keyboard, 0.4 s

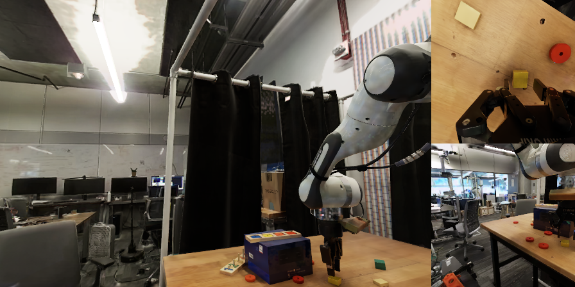R 391 331 769, -1 100 -1, -74 -1 -68, 44. Camera 370, 0 -15 99, 100 3 0

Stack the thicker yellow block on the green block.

> a1 f3 x1
